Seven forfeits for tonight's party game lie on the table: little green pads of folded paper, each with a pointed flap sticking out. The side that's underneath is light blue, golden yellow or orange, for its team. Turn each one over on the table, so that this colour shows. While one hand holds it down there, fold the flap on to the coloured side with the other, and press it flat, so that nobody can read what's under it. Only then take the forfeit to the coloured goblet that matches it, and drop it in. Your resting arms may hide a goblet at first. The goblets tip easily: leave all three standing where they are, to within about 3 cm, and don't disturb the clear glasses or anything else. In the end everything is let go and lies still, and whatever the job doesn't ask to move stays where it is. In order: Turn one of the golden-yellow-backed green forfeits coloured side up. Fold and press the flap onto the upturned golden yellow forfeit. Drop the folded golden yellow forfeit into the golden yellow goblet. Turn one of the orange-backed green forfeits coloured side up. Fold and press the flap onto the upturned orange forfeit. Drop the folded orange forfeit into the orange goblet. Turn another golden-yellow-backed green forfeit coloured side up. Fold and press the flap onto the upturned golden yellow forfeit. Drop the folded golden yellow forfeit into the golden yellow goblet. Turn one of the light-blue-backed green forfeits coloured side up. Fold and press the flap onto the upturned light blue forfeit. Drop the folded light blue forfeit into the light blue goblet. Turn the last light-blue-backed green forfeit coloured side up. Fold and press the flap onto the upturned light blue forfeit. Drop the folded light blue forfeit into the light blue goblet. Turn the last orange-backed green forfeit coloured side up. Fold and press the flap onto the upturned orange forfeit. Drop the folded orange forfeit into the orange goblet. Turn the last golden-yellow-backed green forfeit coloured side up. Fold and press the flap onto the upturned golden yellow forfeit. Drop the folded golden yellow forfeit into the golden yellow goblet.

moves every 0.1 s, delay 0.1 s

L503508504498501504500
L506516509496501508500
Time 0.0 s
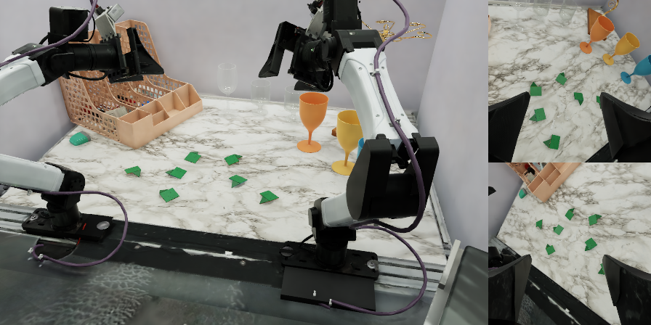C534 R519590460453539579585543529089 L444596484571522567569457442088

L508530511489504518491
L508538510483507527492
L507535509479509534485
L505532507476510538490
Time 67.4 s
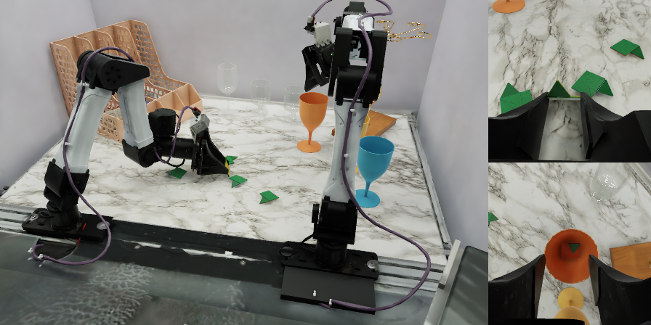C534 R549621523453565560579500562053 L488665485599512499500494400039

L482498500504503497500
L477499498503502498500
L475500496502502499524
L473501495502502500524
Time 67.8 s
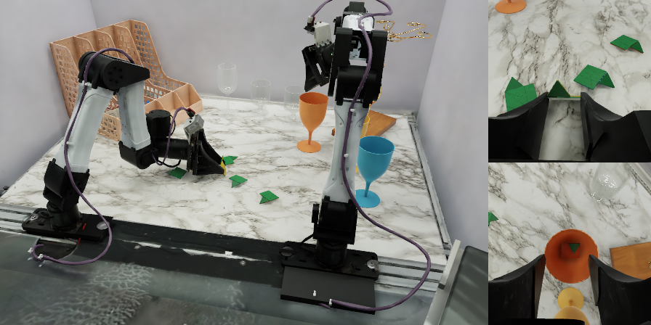C534 R549621523453565560579500562053 L485665486599510498499495400041

L474501495500501501519
L475499496499501502500
R500501499 L474496499494495508500
R500502498499501500500 L473494503491489513500
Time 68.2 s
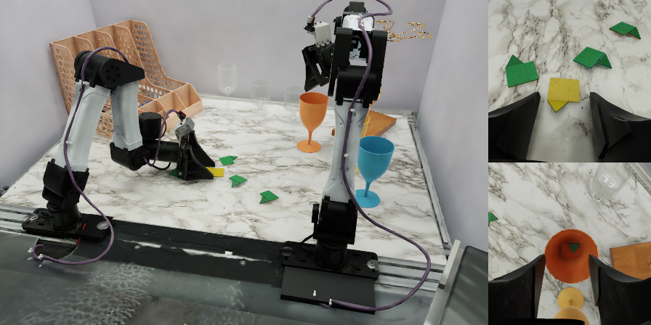C534 R549621523453565560579500562053 L477668485599513499501491400062

R495494495 L469498502485477524500
R489487492498502500500 L466507502482467533500
R473478485500500501495 L468512498477464536494
R456470479503497501495 L470515492474463536494
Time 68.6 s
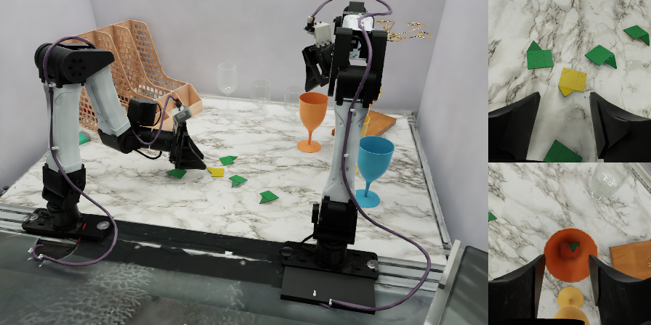C534 R549621522454566560579499561052 L471662488594530516522483404062

R435474470506489501477 L474516491469465532488
R424482462508483501481 L479509495469465528492
R423501460508479501469 L484503498468467522485
R425516464508477502482 L488499497468469517490
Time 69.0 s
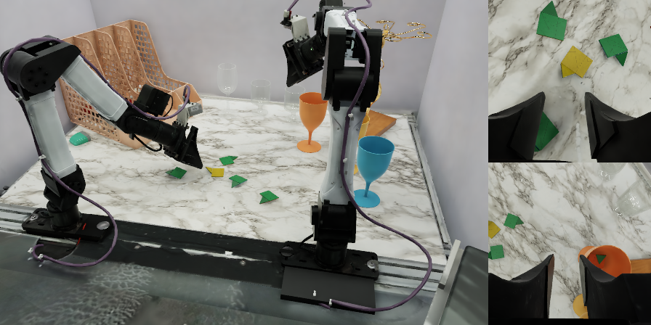C534 R530615514447563556571496570028 L468662486575560530554471421048

R428528467508475502481 L490498496466471512483
R429532468508474503493 L493498496466473508489
R430534470510473504491 L495502496464475504482
R431534471511474506500 L496504498464476501489
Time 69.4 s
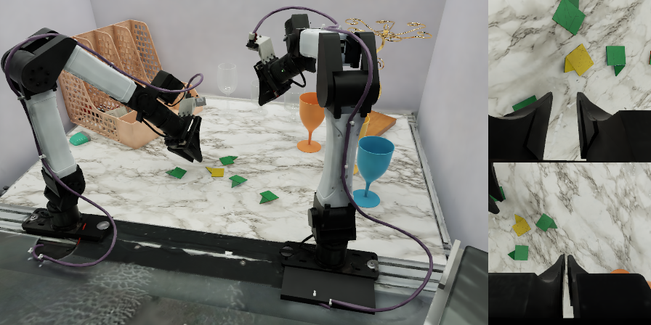C534 R508627503436563543552495585001 L468659486560575527575459448029

R435538472511475506500 L495503501466478496483
R438541474510477507500 L497500504468480492490
R447544478508481506500 L498500504473483490489
R454550481505484505500 L500500505477486488500
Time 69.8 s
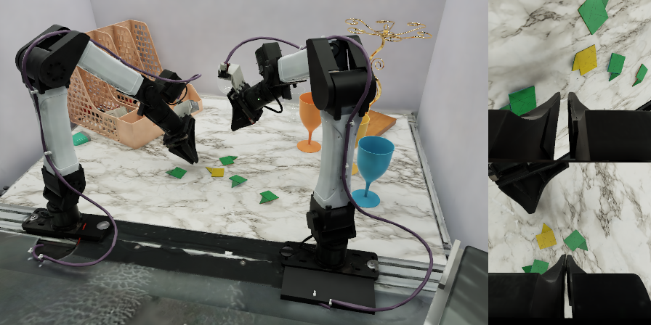C534 R489640493426560530531491595000 L466662487555582515583447481010

R468552484501489504500 L500501505483489489492
R477549485499493503500 L499502506487492489500
R487539485498495503500 L497506505492495492500
R492532484497496502500 L495510504495497494500
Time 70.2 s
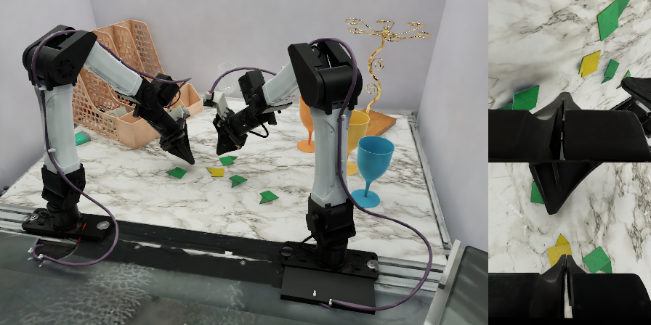C534 R481657489423560522522492597000 L464664489559580508580441502000

R495520487497497502500 L496508502497498496500
R496512489497498502500 L498506499498500496500
R496506490498498502500 L499503498499500497500
R496505490498498502500 L500501498500500497500
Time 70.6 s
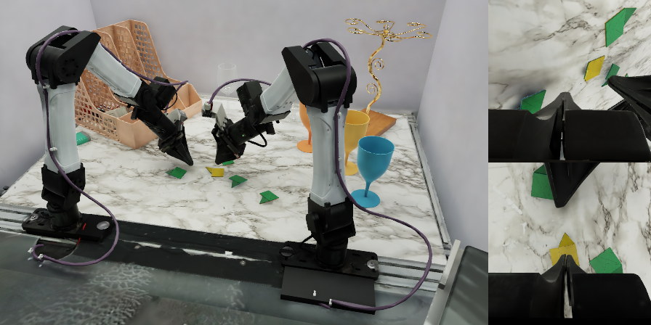C534 R480662488423560521521492597000 L463665490560580507579440506000

R496506489497498502500 L500502498500500497500
R497506488497498502500 L500502498500500497500
R497506489497498502500
R498503492497498502500
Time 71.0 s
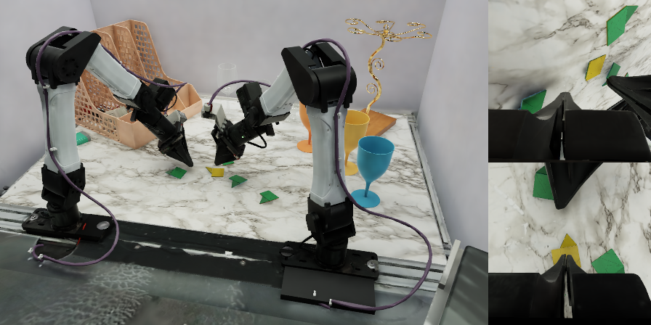C534 R480663486423560521520492598000 L463666489561579507579439506000

R498500497 L501498502
R498499499
hold
hold
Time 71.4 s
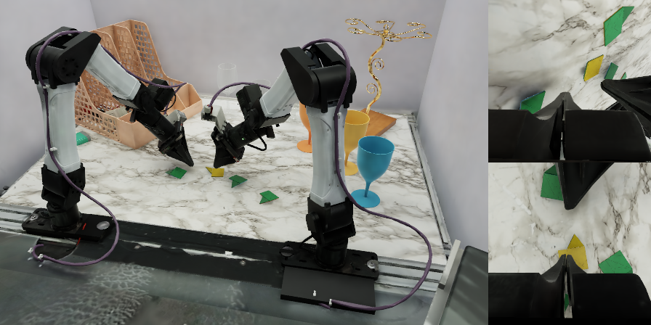C534 R479663485421559518518494598000 L463666490562578507578437506000

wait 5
R504504502499501499500 L503505499498501501500
R508510503498502498500 L507510499497503502500
R508514503497502498500 L510514500496503502500
R507516503496502497500 L513515501497504502500
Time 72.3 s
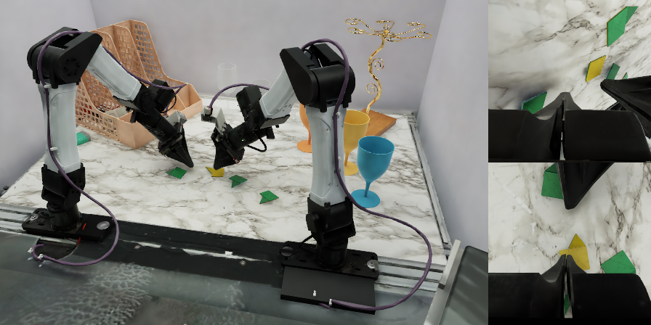C534 R479665484422560517518496598000 L463668489562579505578438507000

R506515503497502498500 L512511503498503502500
R506512505497502498500 L512508503499503501500
R506508505498502498500 L512508502499503501500
R507508505498502498500 L511510501499503502500
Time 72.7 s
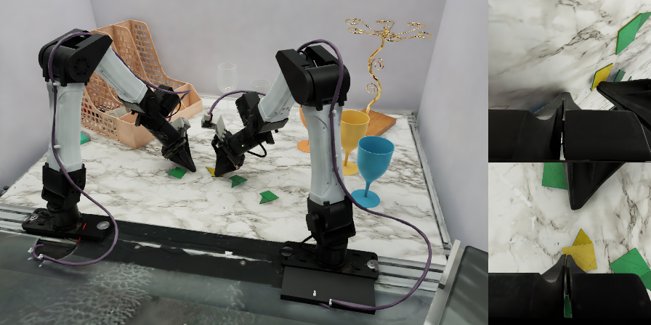C534 R479670483422561514518500598000 L465671490561579501579439509000

R508508504499503498500 L512510500500504503500
R510508503499503497500 L513510499501504503500
R510506503499503497500 L513510499502505504500
R510506502499503497500 L513509499502505504500
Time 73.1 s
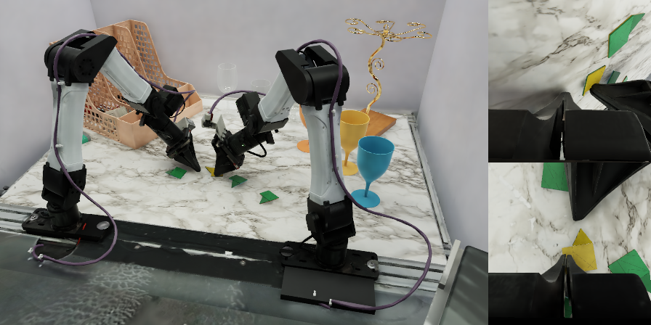C534 R479670484422561514518501598000 L468671490563578499577437508000

R510506502499503497500 L514507499503505504500
R510506502499503497500 L514504499504505503500
R510506502499503497500 L513501499505505503500
R510506502499503497500 L513497500506505502500
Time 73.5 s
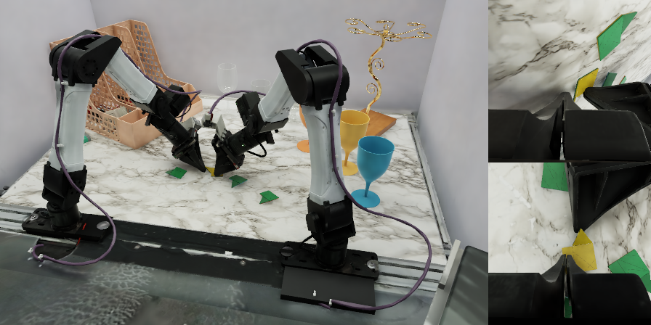C534 R479670484422561514518501598000 L472671489563577497577437504000

R510506502499503497500 L515493501506505501500
R508506501499503497500 L516491502507505500500
R506506499499502497500 L514491504506504500500
R505505498499501497500 L510493504505503500500
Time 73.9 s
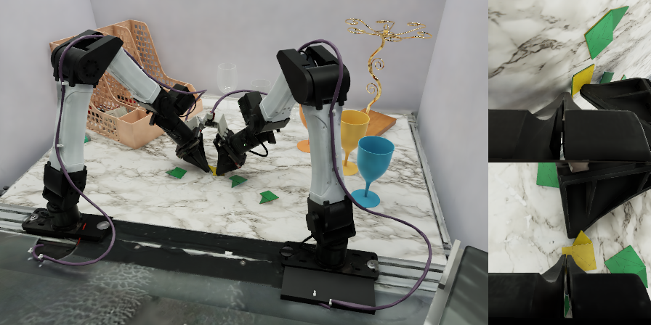C534 R480670485422561515519501598000 L475670488563577497577437501000

R504505498499501497500 L507494505505502500500
R504505497 L506495504504502500500
R504505497 L506495504504502501500
R504504497 L506495505504502501500
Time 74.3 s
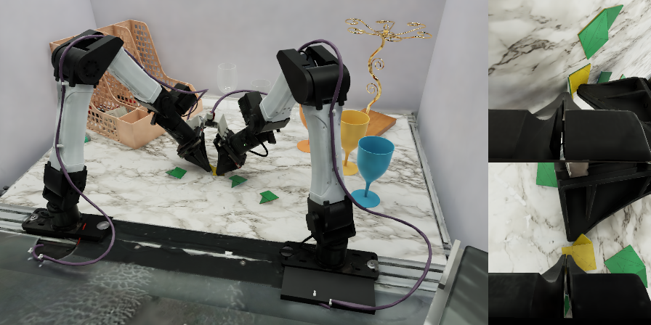C534 R480670485422561515520500598000 L476670488563577497577437500000

R503504497 L505496504504502501500
R503504497 L507498502503502500500
R503504497 L506501499502502500500
R503504497 L505502499
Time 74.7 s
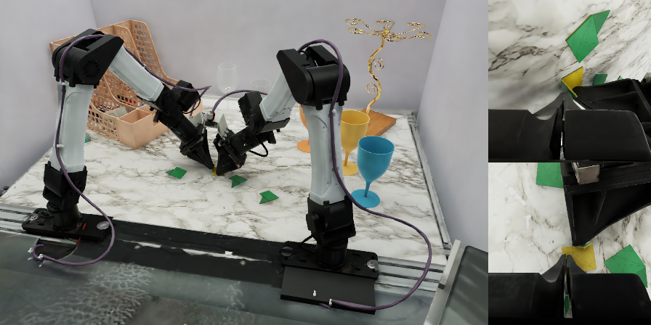C534 R480670485422561515520500598000 L477668490563577499577437496000

R503504497 L506504499500502500500
R504504497 L507506500499502501500
R503504497 L506507500
R503504497 L503510499
